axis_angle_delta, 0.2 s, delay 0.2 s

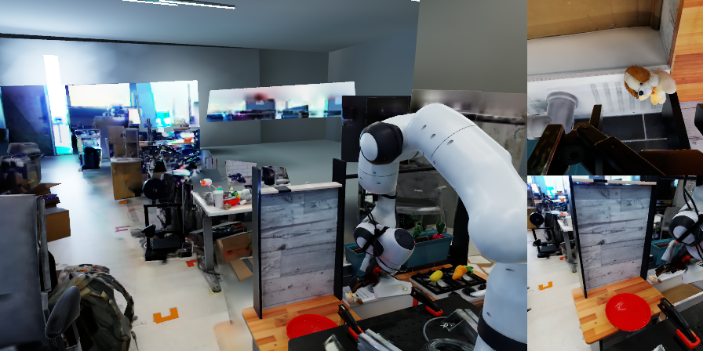R 579 -99 79, 56 -2 -83, 7 100 2, 86. Camera -351 598 763, 93 -30 -22, -31 -95 0

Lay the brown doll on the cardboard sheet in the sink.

position: -0.6 1.3 -0.6; rotation: 0.59 0.18 -0.78 1.0; gripper: 8.6
